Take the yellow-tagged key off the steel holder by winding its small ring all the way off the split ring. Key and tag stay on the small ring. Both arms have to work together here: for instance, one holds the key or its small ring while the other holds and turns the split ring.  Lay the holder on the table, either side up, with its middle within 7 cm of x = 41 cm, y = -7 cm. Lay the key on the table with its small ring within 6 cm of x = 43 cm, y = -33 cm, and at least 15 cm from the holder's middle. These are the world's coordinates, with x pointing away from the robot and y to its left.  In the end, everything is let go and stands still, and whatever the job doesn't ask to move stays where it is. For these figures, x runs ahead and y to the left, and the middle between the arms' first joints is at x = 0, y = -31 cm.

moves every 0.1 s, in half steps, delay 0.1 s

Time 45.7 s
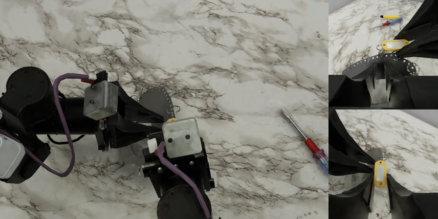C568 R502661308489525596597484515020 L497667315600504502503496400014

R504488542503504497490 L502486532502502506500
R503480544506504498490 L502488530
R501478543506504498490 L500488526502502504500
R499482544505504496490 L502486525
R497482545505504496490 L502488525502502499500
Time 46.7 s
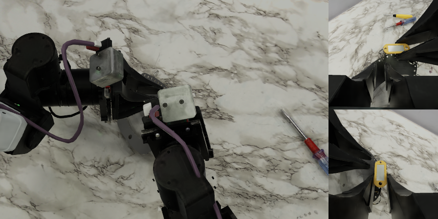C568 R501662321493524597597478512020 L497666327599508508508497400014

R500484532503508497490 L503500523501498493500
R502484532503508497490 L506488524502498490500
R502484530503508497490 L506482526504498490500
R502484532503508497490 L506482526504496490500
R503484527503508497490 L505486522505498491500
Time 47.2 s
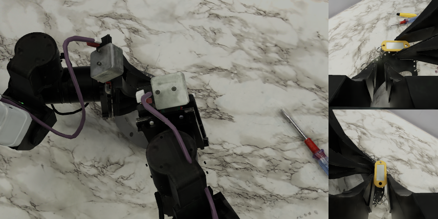C568 R501662324495525597597476511020 L497668330599506509509496401014

R505484522504508498490 L504486516503498492500
R506484515504508498490 L503484512504500494500
R505484513504506500490 L504484509504500494500
R505482513504506500490 L504486509502500495500
R505482513504506500490 L504486509
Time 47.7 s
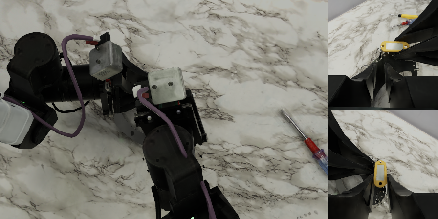C568 R501662325496525597596475511020 L497668331599504510510497401014

R505484511504506500490 L503488507
R504488509 L502494504
R504496505
hold
hold
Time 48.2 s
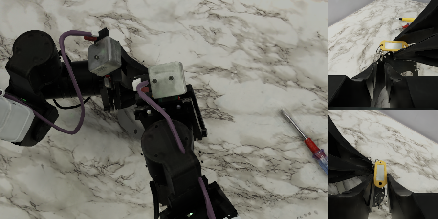C568 R501660327498523597597475507020 L497666332599502510510497401014

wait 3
L504500498500490500500
L508500499500480500500
L511500500500470500500
L513500495500466500500
L510492494502474499500
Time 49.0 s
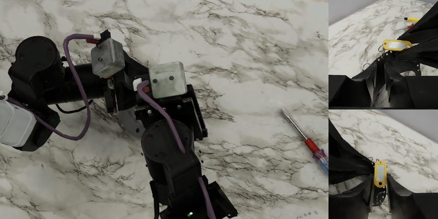C568 R501660327499523597597475507020 L499668332598504520520496402014

L504484498504482498500
R497496499 L498482501504488498486
R496496500 L497482497504494498486
R497496499 L497482493504496498493
R497496499 L498482490
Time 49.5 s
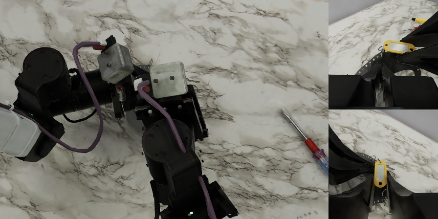C568 R502661327499523597596475507020 L499668333596504527527497404000

R498496501 L501484491
R498496501 L502488495
R500496500
R498496501
hold
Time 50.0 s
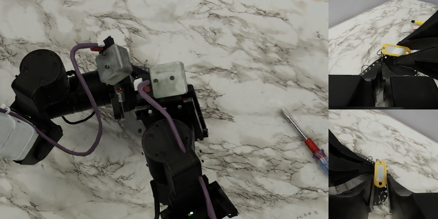C568 R502661327499523597597475507020 L499666332596503528528498404000

hold
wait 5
L500502500500500500514
L500502500500500500511
L500502500500500500510
hold
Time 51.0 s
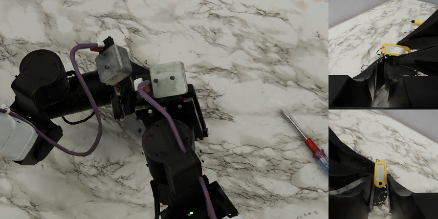C568 R502660327499523597597475507020 L499666332596502528528498404012

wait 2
L499502498497500508500
L499500498494500516500
L497498499492500523500
L497496499492500527500
L501500502494500522500
L502510504494500518500
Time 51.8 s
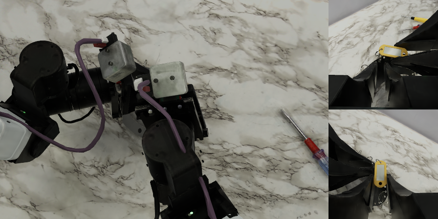C568 R502660327499523597597475507020 L499663331596511527528499404012

L500518504493500514500
L500514504495500509500
L503504507
L503498507
L503496507
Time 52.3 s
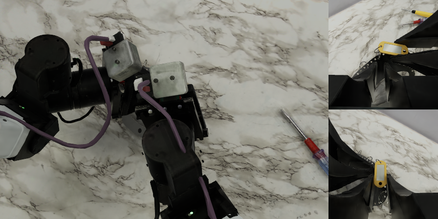C568 R502660327499523597597475507020 L498666331595516527528497404012

L502498504
hold
hold
hold
hold
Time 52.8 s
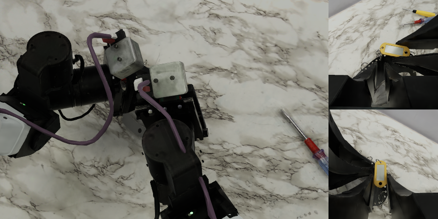C568 R502660327499523597597475507021 L499665332595517527528498404012

hold
L505498502
L508498503500504500500
L510500504
L512504502498508501500
L507514497496506502500
L506520493496506502500
L503522492494506502488
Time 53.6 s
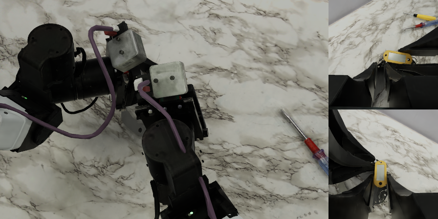C568 R502660327499523597597475507021 L500663334595515527527499404009

L503524492494506502488
L503520492494506502495
L501520493496504502500
L500520494
L500518494
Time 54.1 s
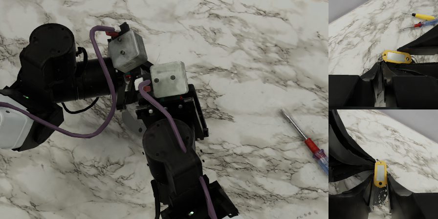C568 R502661327499523597597475507021 L501664333596515525525499403002

L498516496
R498496501 L498512496
R498494501 L497512497
R498494501 L497510497
R498494501 L497510497
R498494501 L497510497
R498494501 L497510497
R498494501 L497510497
R498494501 L497510497
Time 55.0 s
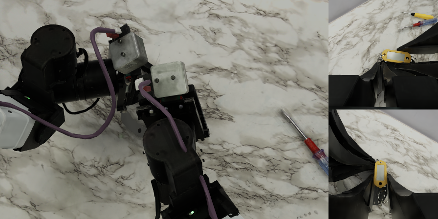C568 R502661327499524597596474507021 L501664333596515524525499403002

R498494501 L498510496
R498494501 L498510496
R498494501 L498508496
R498494501 L499508498
R498494501 L499508498
R498494501 L497508499
R498494501 L499508498
R498494501 L499508498
R498494501 L497508499
R498494501 L499508498
R498494501 L497508499
R498494501 L497506499
R498494501 L497506499
R498494501 L499504498
R498494501
R498496501
R498494501
R498494501
R498496501
R498494501
R503500497
R507502491
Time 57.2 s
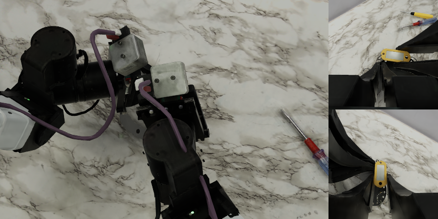C568 R502661327499524597596474507021 L501665332596515524524498403002

R507504491
R510504492 L500496504
R514502492 L499494507
R514502492 L499492507
R514506492 L499492507
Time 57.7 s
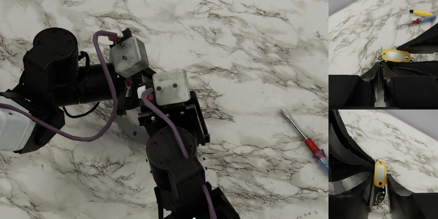C568 R502663325498522597597476508021 L501666331596517523524497403002

R514508492 L499490507
R515506494 L500490506
R515506494 L500492506
R513506495495502498490 L502492506
R515506494494502496490 L502492506
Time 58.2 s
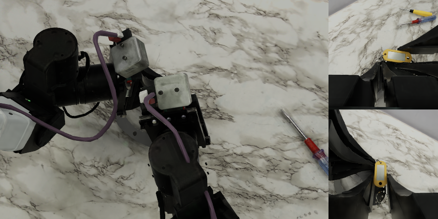C568 R502663325497521598597476508021 L501666331596517523524497403002

R513506495494502496490 L502492504
R515506494494502496490 L502492504
R513506495494502496490 L502492504
R513506495494502496490 L502492504
R511504495495502498490 L502492504
R509506496 L502492504
R507508497 L502494504
R506508498 L500496504
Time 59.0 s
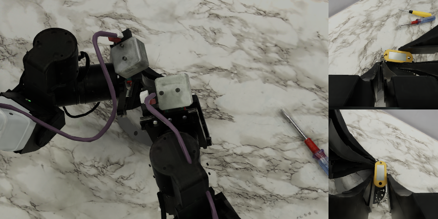C568 R503663324497522597597476508021 L501666331596516523523497403002

R504508498 L500496504
R504508498 L500496504
R504508498 L500496504
R504508498 L500496504
R502508499 L500496504
R502508499 L500496504
R502506499 L500496504
R502506499 L500496504
R502506499 L500496504
R502506499 L500496504
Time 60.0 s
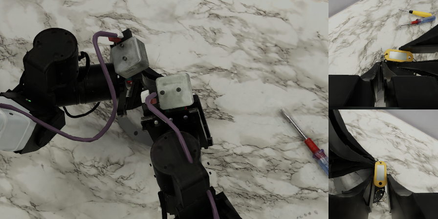C568 R503663324497523597597476508021 L501666331596516523524497403002

R502506499 L500496504
R502506499
R502506499
R500506500
R500506500
R500506500
R500504500
R500506500
R500504496
R500504494
R501504491
R500504489
R501502491
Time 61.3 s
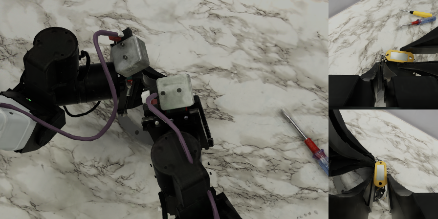C568 R504664324498524597596475508021 L501666332596517523524497403002

R501498493
R502496495
R502496495
R503496497
R501496497
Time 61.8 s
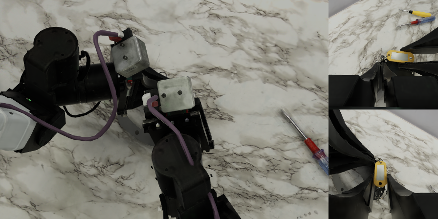C568 R504664323498524597596475508021 L501666331596517522523497403002

R500496500
L499498503
R500496500 L500498504
L499498503
L499498503
L499498503
L499498503
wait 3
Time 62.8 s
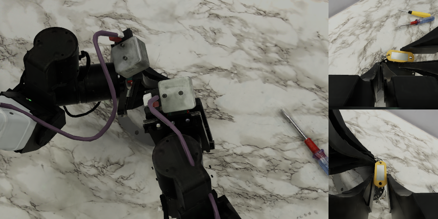C568 R504664323498524597597475508021 L501666331596516522523497403002

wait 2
L497502503
hold
R498498496
R500498494
R500498494
R500500494 L497502503
R498500496 L497502503
R498500496 L495502504
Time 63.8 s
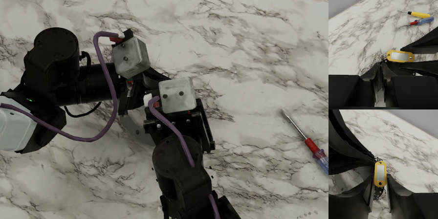C568 R504664323498523597597475508021 L502665331596516522522498403002

L495504504
L495502504
L496504506
L494504507
L494504507
L494502507
L494502507
L494504507
L494502507
R501500502 L494504507
R503500503 L494502507
R505500507 L494502507
R508500510 L494502507
R508500510 L494502507
R508500508 L495502504
R505500507 L495504504
R505500507 L495504504
R506500508 L495504504
R506500508 L495502504
R503500507 L495502504
R502500506 L495502504
R500500506 L495502504
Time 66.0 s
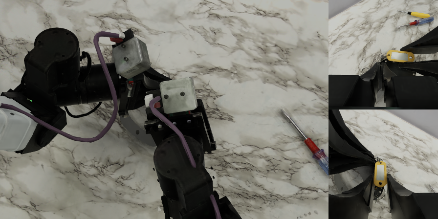C568 R505664323498524597597476508021 L502665331596516522522498403002

R502500504 L497502503
L497502503
L496502502
L498502501
L498502501
L496502502
L496502502
L496502502
L498502501
L498502501
R503500503 L496502502
R506500504 L496502502
R508502503 L496502502
R509502505 L498502501
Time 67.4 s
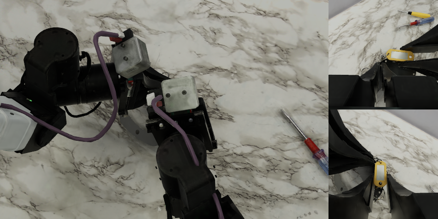C568 R505663323497523597597476509020 L502665331596516522523498403002

R508502503
R508502503
R507502501
R507502501
R507502501
R507502501
R507502501
R505502502
R505502502
R504502500
R504502500
R504502500
R504504500
R506504500 L498504501
R510504498 L498504501
R511506495 L498504501
R513506495 L497504499
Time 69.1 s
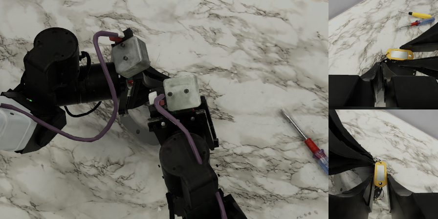C568 R505663324497523597597476509020 L502665331596515522523498403002

R512508493 L497506499
R512508493 L497506499
R512508493 L497506499
R512508493 L497506499
R512508493 L497506499
R512508493 L497506499
R512508493 L497506499
R512508493 L497506499
R512508493 L497506499
R512508493 L497506499
R512508493 L497506499
R512508493 L497506499
R512508493 L497506499
R511508489 L497506499
R512510486 L497506499
R511510485 L497506499
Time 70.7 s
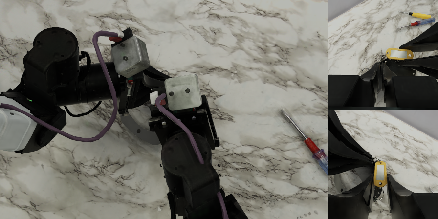C568 R505663324496522597597477509020 L502665331596515523523498403002

R510508483 L497506499
R513508484 L497506499
R511508485 L497506499
R511508485 L497506499
R511508485497504497490 L497506499
